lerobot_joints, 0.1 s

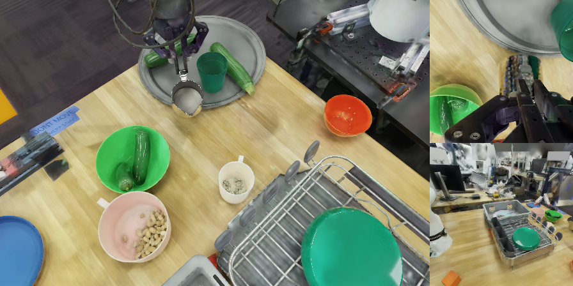R joints -44 26 18 -123 22 146 -110, 534 -198 136, 15 29 -94, -89 45 0, 14. Camera 746 182 626, -28 -35 -90, -78 62 0
{"j1.pos": -43.8, "j2.pos": 25.8, "j3.pos": 18.4, "j4.pos": -122.8, "j5.pos": 21.8, "j6.pos": 145.9, "j7.pos": -110.2, "grip.pos": 16}

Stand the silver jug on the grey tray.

{"j1.pos": -61.0, "j2.pos": 36.8, "j3.pos": 22.0, "j4.pos": -109.6, "j5.pos": 30.8, "j6.pos": 129.1, "j7.pos": -130.6, "grip.pos": 0}
